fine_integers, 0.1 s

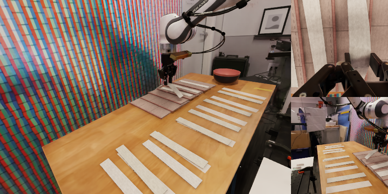R 715 81 105, 0 3 -100, 0 100 3, 33. Camera 187 673 396, 71 -56 -43, -65 -76 -9
71547,8084,10519,13,-31403,-501,3296

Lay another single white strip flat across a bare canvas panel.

72774,8079,6372,417,-31331,-729,3
